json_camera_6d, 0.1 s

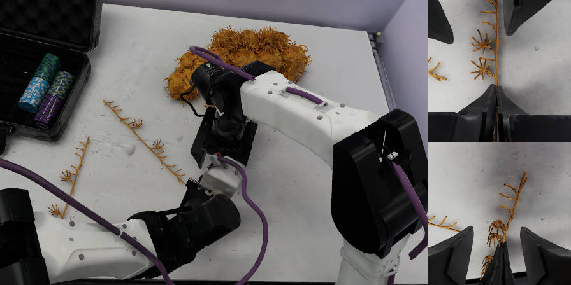R 5 47 747, -9 40 91, 95 32 -4, 55. L -12 116 730, 28 -37 88, 89 45 -9, 4. Camera 717, 13 -47 -87
{"right": {"position": [0.005, 0.047, 0.747], "rotation": [0.308, -0.859, 0.408, 0.947, 0.319, -0.044], "gripper": 0.055}, "left": {"position": [-0.012, 0.116, 0.730], "rotation": [0.362, -0.812, -0.458, 0.889, 0.449, -0.094], "gripper": 0.004}}

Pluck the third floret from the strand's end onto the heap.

{"right": {"position": [0.002, 0.056, 0.753], "rotation": [0.304, -0.845, 0.439, 0.948, 0.314, -0.052], "gripper": 0.055}, "left": {"position": [-0.011, 0.116, 0.730], "rotation": [0.360, -0.812, -0.459, 0.889, 0.447, -0.094], "gripper": 0.000}}
